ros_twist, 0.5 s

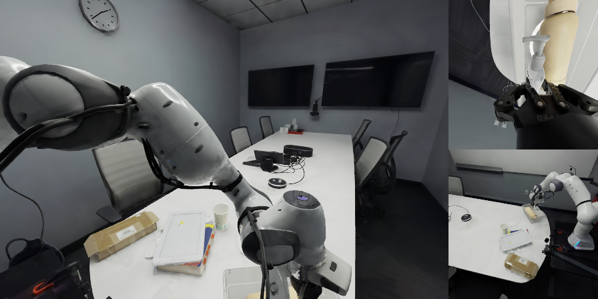R 481 -532 121, 7 -12 -99, 82 57 -1, 36. Camera 99 -537 662, 81 52 -28, 54 -84 -2

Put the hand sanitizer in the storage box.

twist: {linear: {x: 0.000, y: 0.001, z: -0.033}, angular: {x: 0.01, y: 0.00, z: 0.00}}
gripper: {position: 0.000}
